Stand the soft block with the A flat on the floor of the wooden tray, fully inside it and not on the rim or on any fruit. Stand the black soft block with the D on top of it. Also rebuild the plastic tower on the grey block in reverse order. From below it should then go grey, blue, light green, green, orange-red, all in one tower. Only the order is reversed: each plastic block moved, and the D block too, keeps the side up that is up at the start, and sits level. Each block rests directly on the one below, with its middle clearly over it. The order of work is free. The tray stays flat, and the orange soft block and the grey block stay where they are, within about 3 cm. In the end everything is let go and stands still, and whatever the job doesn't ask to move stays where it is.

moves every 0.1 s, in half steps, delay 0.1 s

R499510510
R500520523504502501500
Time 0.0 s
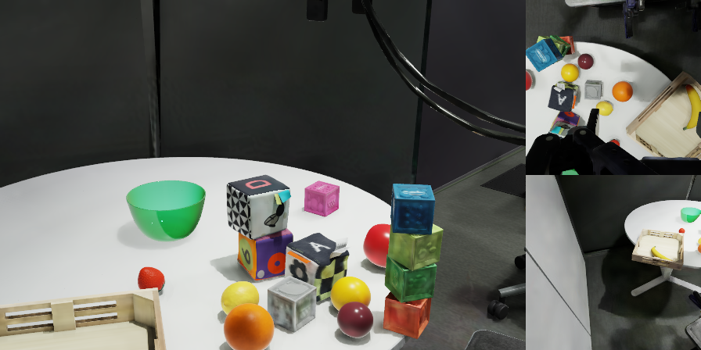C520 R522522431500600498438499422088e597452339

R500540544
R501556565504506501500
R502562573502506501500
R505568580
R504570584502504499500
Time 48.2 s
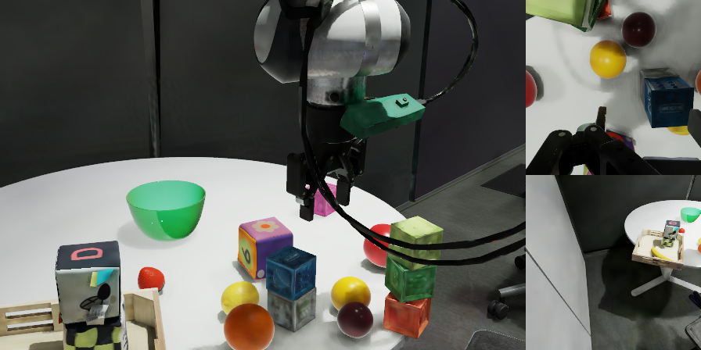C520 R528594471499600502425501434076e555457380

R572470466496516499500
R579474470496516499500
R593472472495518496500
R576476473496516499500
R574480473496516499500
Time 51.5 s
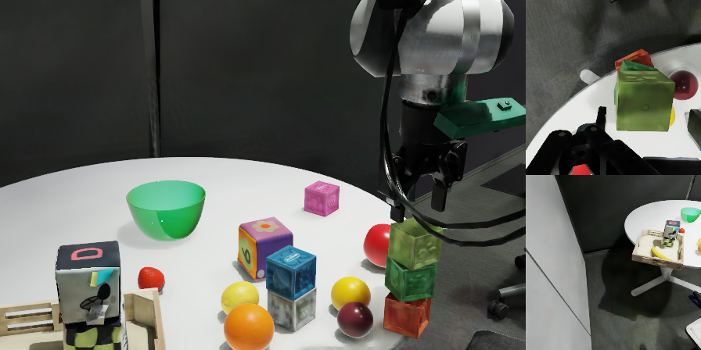C520 R557596466499600500414499449076e565454378

R498560499
R498542501
R497522503
R494506507
R492498508
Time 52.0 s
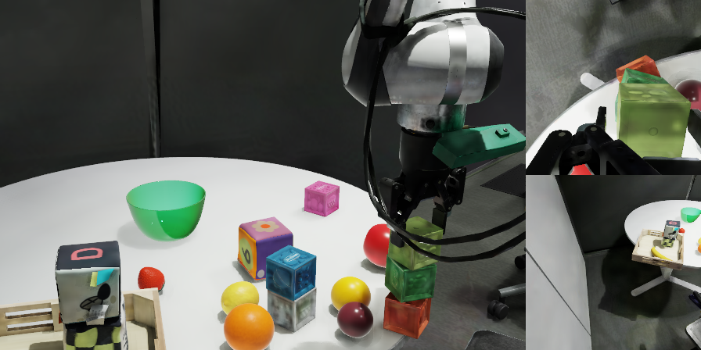C520 R557604465500600499414500449076e561456382

R492496508
R493498504
R496500501
R498500499500502500460
R499500498500502500460
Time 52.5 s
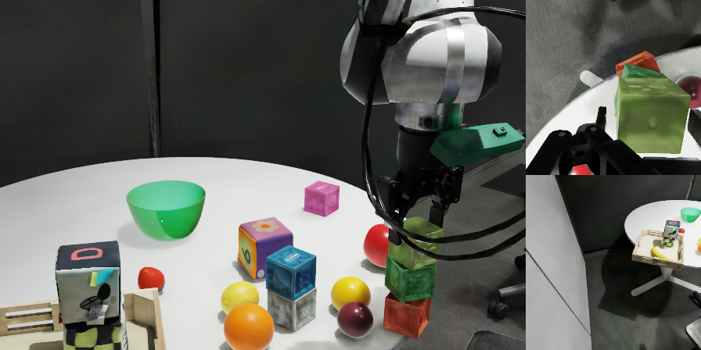C520 R556603466500600500414500448072e561457382

R501500498500502500460
R501500498500500500460
R501500498500500500460
R501500498500500500460
R501486498500500500460
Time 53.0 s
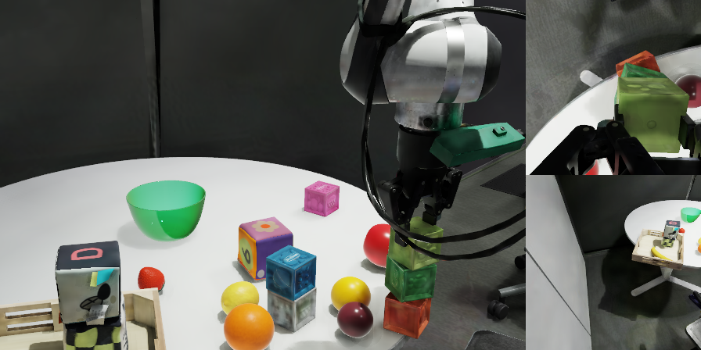C520 R556603466500600500414500448049e561456382

R501474498500500500460
R486448498498496499490
R472424496498492499490
R445422495498488499490
R425428492498486501490
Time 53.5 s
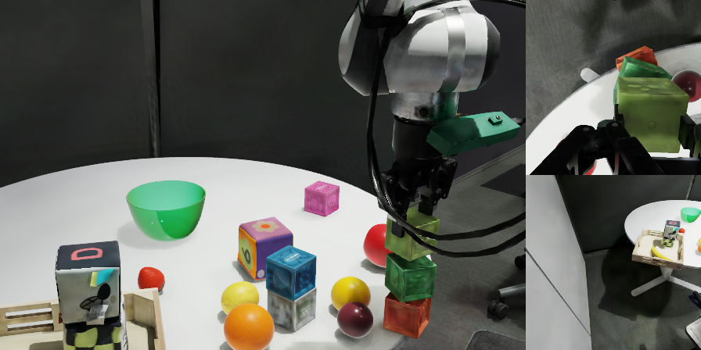C520 R553597468500600501417500445049e562455380

R414444489498484501490
R410462489498484499490
R407476493497484497490
R408484493497484497490
R409494498497484495490
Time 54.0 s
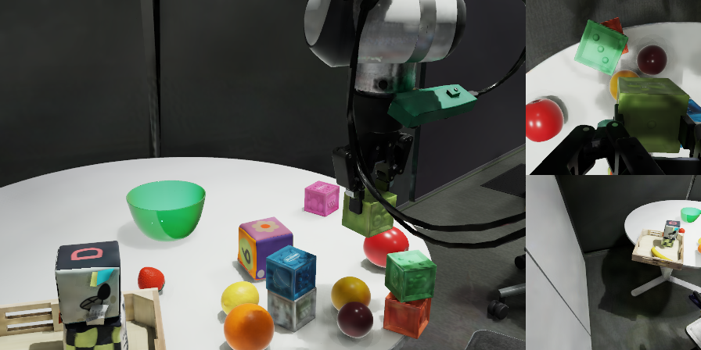C520 R535590467498600501423499436049e562454376

R410504502497484495490
R410512504495484495490
R414526503495486495490
R424532506495486495490
R438536506497488495490
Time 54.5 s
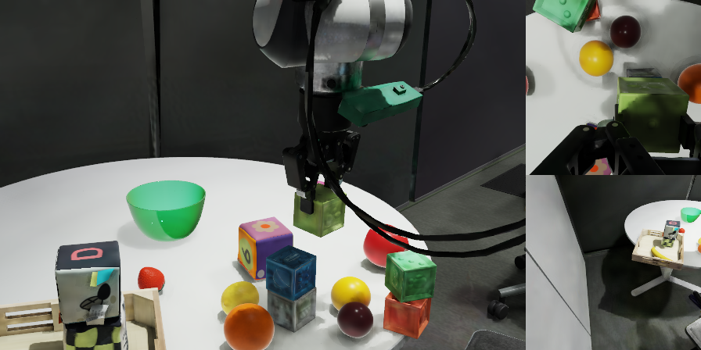C520 R518592467498600501431499428049e556456378

R452532508497490495490
R471530507499492498490
R483528508
R490526507
R493524509
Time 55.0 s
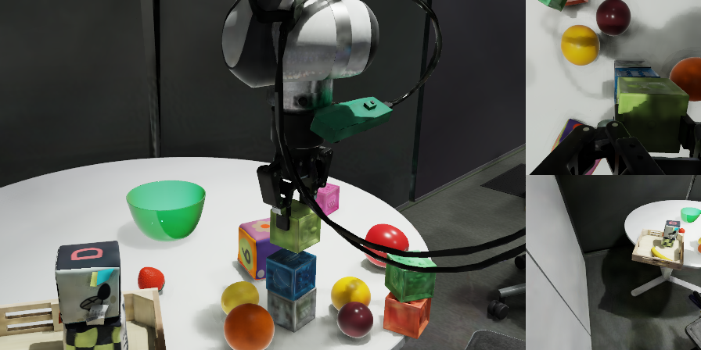C520 R513598467500600499433499425049e550459381

R493522509
R493522509
R493520509
R495518509
R495512509
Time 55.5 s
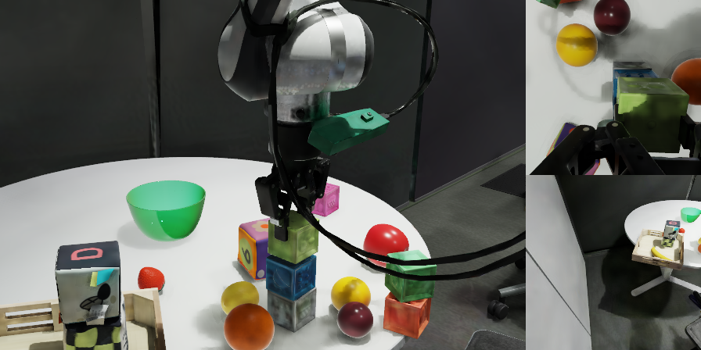C520 R512602466500600499433499425049e547461383

R497508510
R497504510
R497502510
R497500510
R497500510
R498500508
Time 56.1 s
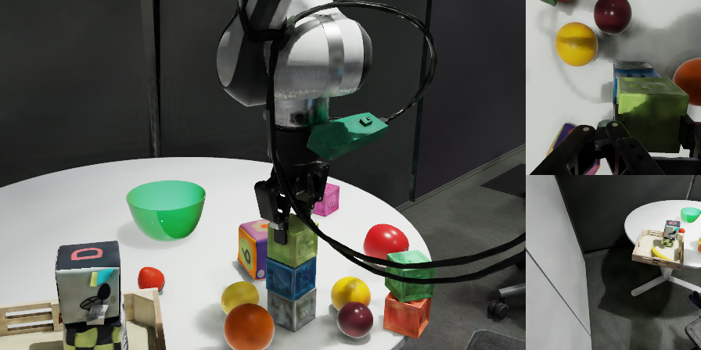C520 R512602467500600499434499425049e547462384

R498500506
R499502502
hold
hold
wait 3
R500498500500500500527
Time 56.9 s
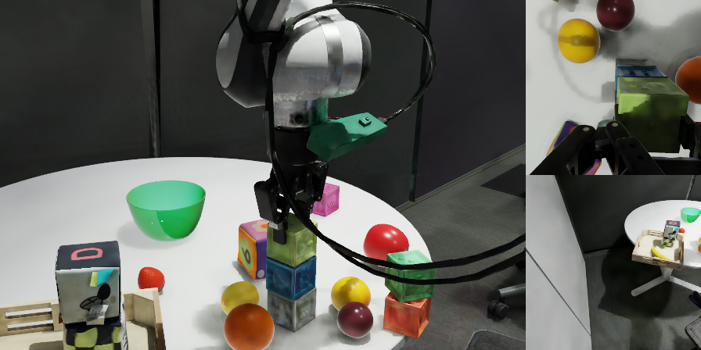C520 R512603468500600500434500425049e546462384

R500498500500500500527
R500498500500500500527
R500498500500500500520
R501498498500500500510
hold
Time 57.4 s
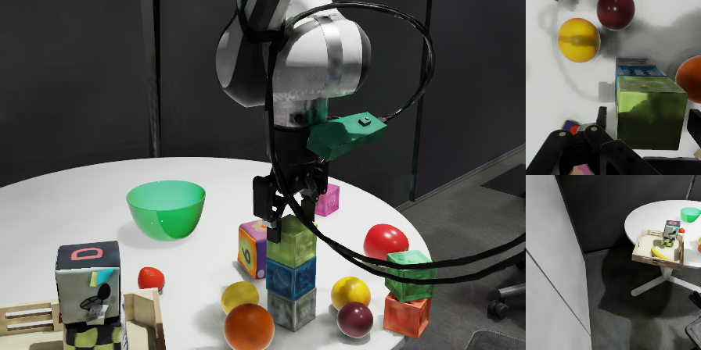C520 R512603468500600500434500425076e546462384

R501484498
R501468498
R501438498
R504410495
R537414487497512497500
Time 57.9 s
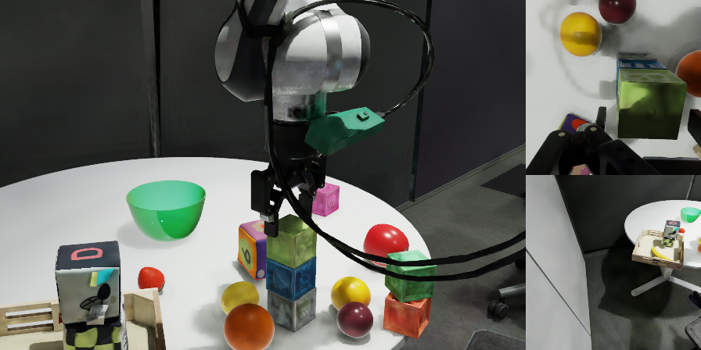C520 R510598470499600502435500424076e548460383

R567426481495524496500
R594458474495532496500
R607486467495536496500
R610502462495536496500
R584504467497528497500
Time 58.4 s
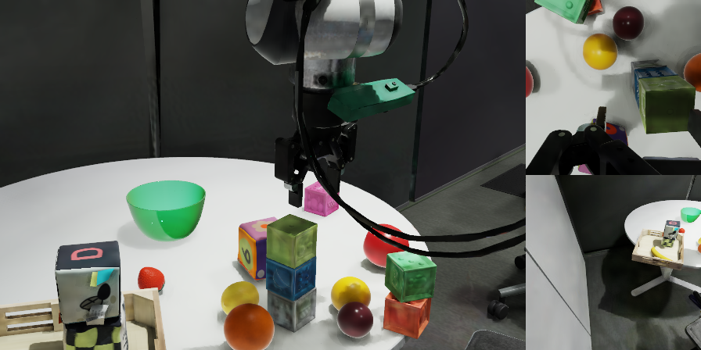C520 R524591470499600500423500436076e556456379

R580508472499528498500
R582512475500530500500
R591518478500534500500
R577514478500528500500
R572520479500528500500
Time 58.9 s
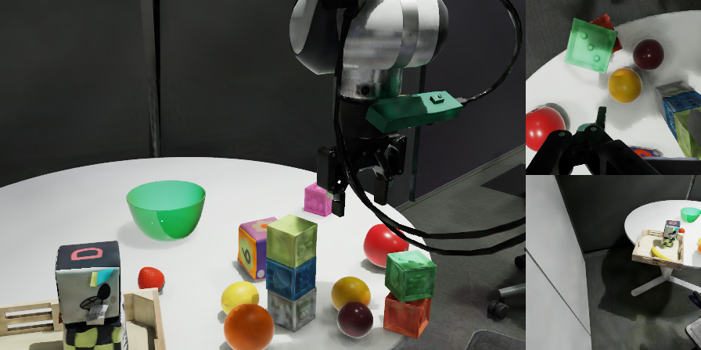C520 R540595468500600499413500450076e560455379

R566524479502530501500
R564528478502530501500
R561530482500528500500
R544522485500522500500
R530526488500516500500
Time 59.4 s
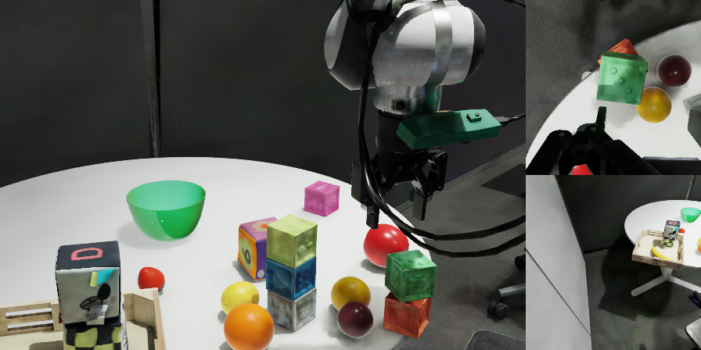C520 R551599467500600500407500463076e561455380

R519530491500514500500
R517534490500510500500
R517534492501508498500
R514532494
R512528493
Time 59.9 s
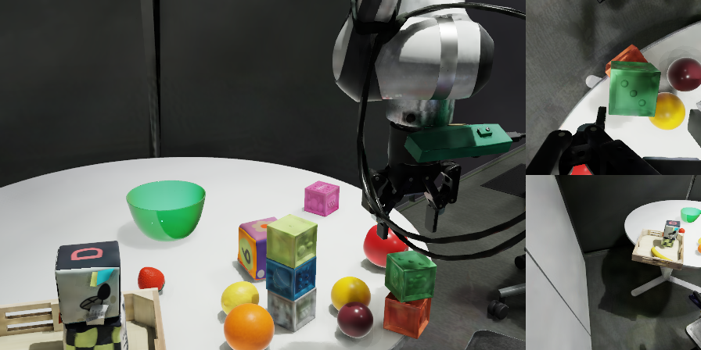C520 R554603466499600500405499469076e560457382

R510526493500504500500
R510524493
R510520493
R508514494
R506510493
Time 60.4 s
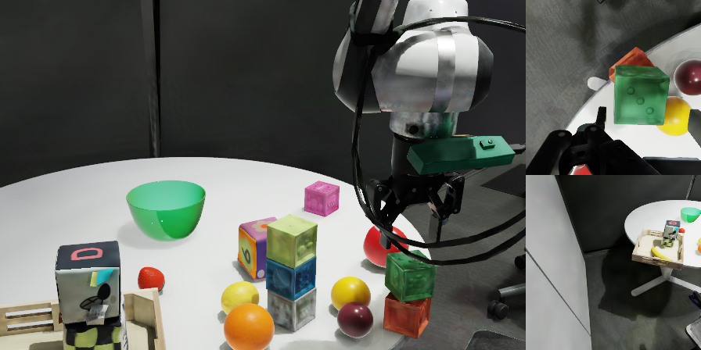C520 R555607466499600500404499471076e558458384

R504506495
R502506494
R502506494
R502506494
R502504494
R501502496
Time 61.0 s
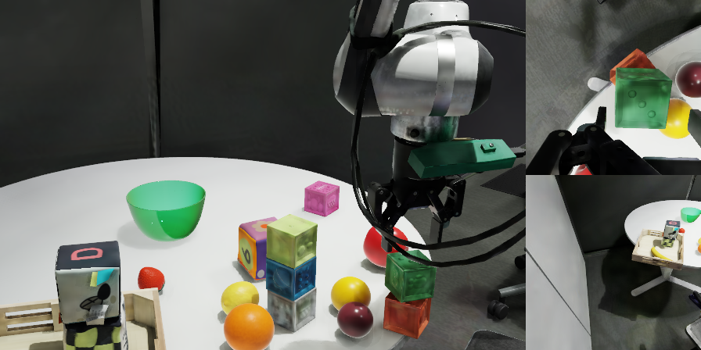C520 R555608465499600500404500471076e558458385

hold
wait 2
R500510500
R501524502500498500500
R502548501
R503570503
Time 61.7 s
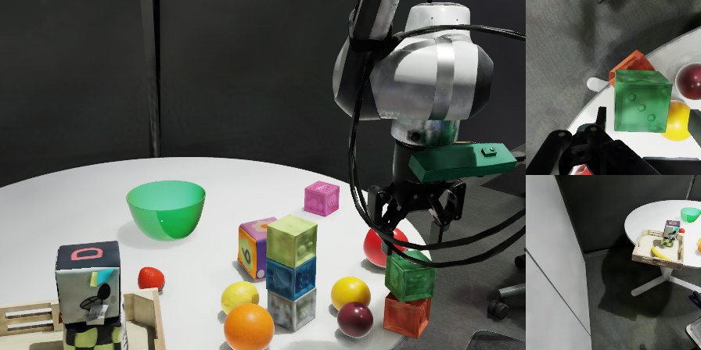C520 R555610465499600500404499470076e557459387

R503558503
R504540507
R501518513
R496504515
R496498513
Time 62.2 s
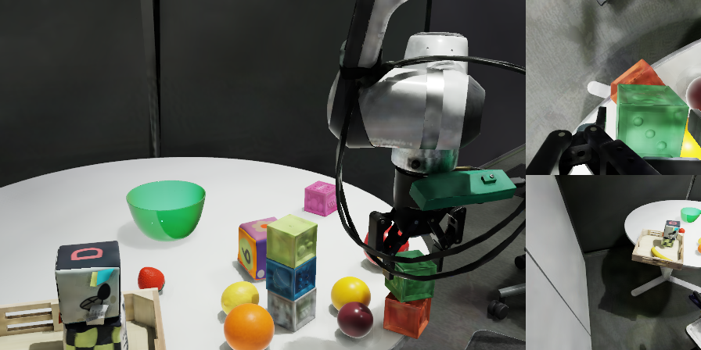C520 R556617464500600500405500470076e554463391

R497496512
R498498508
R499500504
R498502499498500499460
R499502498498500499460
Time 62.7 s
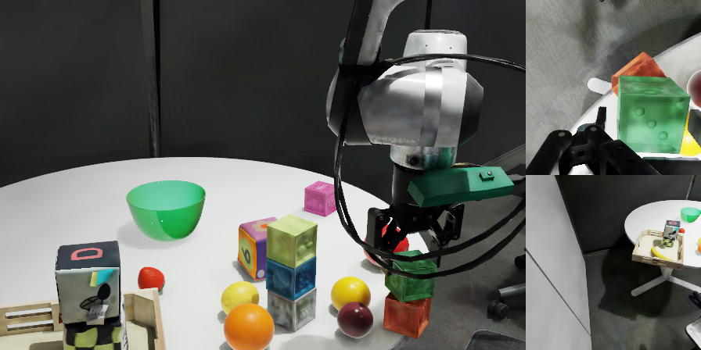C520 R556617466500600501405500470072e554463392

R499502498498500499460
R499500498498500499460
R499500498498500499460
R499500496498500499460
R499486496498500499460
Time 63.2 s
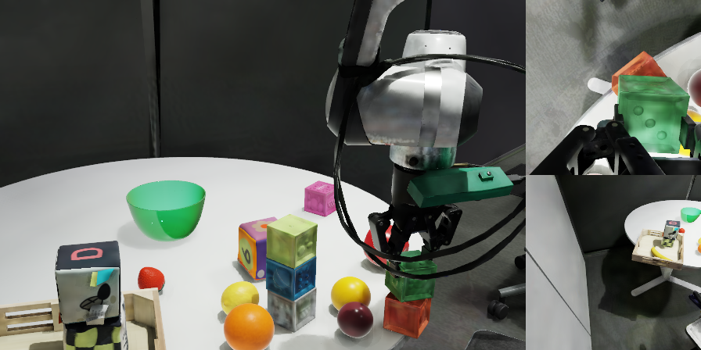C520 R556617466500600501405500470049e554463391

R499472496498500499460
R493434496498490499490
R487398496498482499490
R460368493499474502490
R439350489499470504490
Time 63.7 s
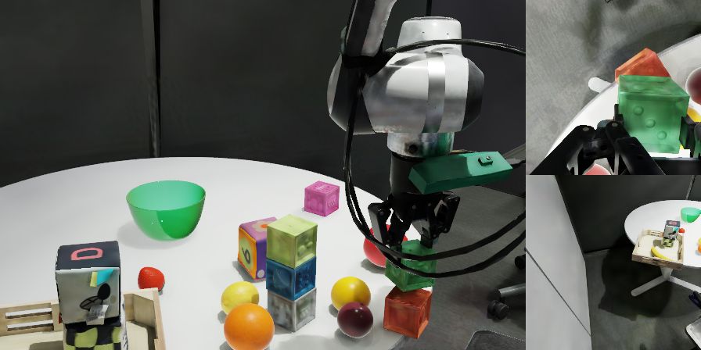C520 R555609468502600500408502461049e557460387

R415354485499466504490
R403364483499464504490
R392384485499464502490
R387402489499464502490
R391428490500468500490
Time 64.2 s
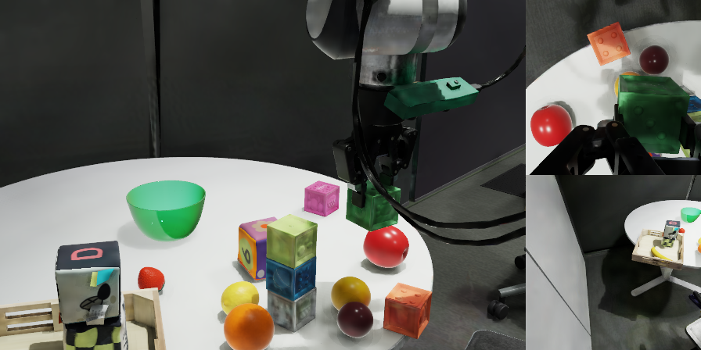C520 R536586468499600500420499440049e564453375

R398448494499470498490
R408462495499470498490
R421488501499472496490
R432508504499474496490
R443524505499478496490
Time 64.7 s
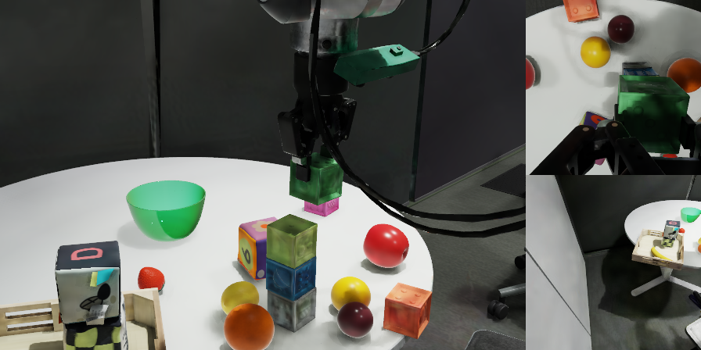C520 R517579467499600500433499426049e561453373

R459524505499484498490
R474528505499492498490
R486528506
R490526506
R490524506
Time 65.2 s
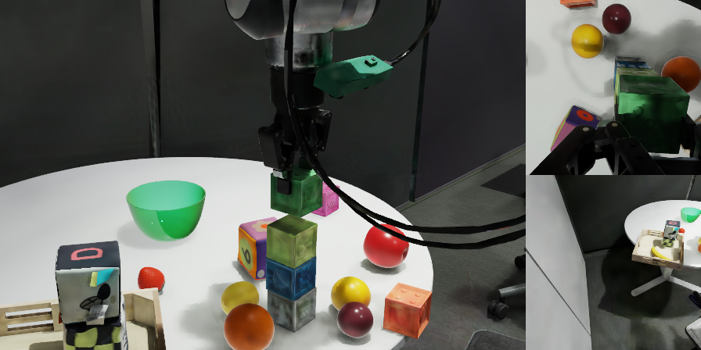C520 R513584467501600498437499422049e556455376

R490520507
R490520507
R490518507505498504490
R492520508505498504490
R492514506
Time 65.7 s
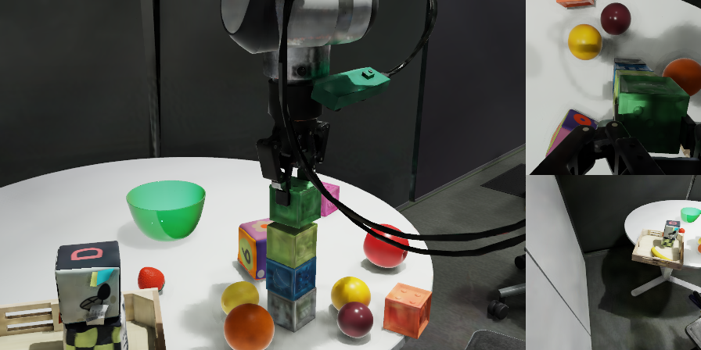C520 R512588467501600498438499422049e554457378

R495510505
R495504505
R495500505
R495498505
R495498505
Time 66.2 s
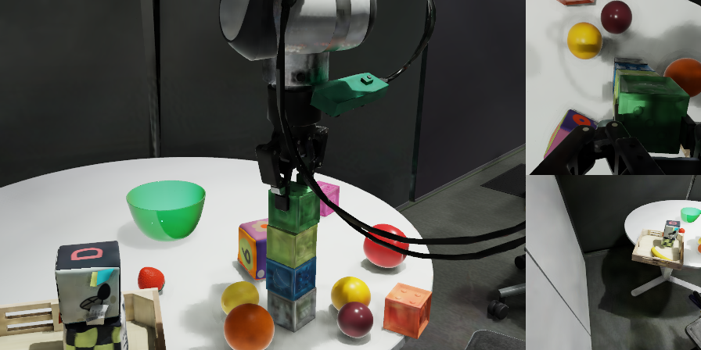C520 R512589467501600498438499422049e553457379

R495500503
hold
hold
R501502496
R503500497
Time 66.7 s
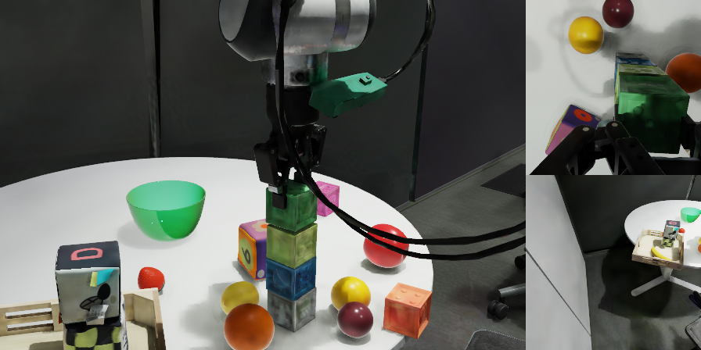C520 R511589468500600500438500422049e553457379

hold
hold
hold
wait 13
R500500500500500500527
R500500500500500500527
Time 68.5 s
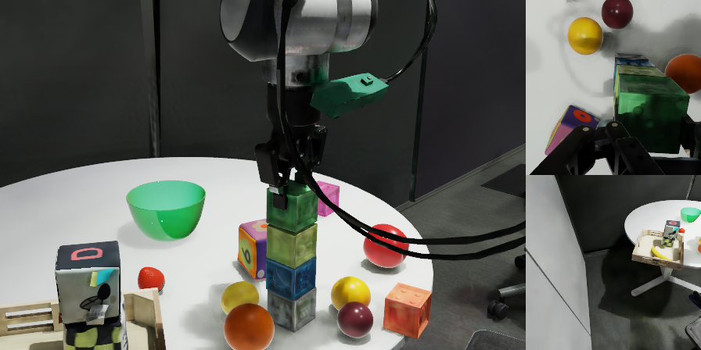C520 R511589468500600500438500422049e553457378

R500500500500500500527
R500500500500500500520
R500500500500500500510
hold
R500488500
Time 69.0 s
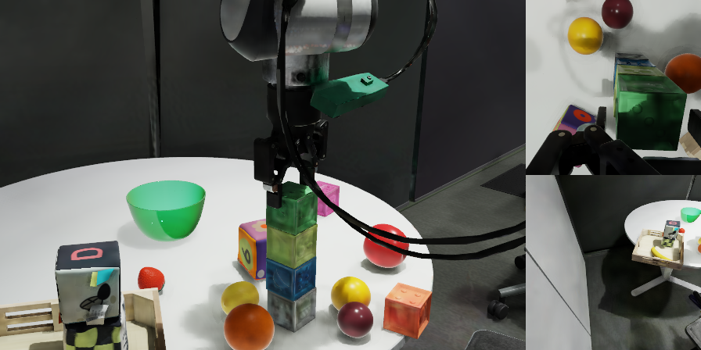C520 R511589468500600500438500422076e554456378

R500474500
R506440500
R512408495
R540408490
R564418487497500495500
R564444487
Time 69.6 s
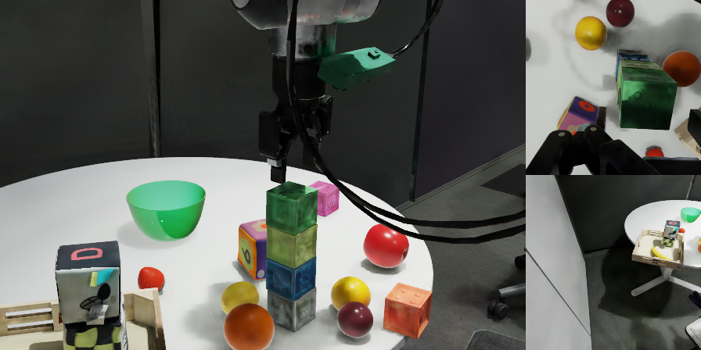C520 R514577469498600501439500421076e560454374

R576482482497498495500
R582512481497496495500
R592528482497494495500
R591542486499494496500
R588550491501494496500
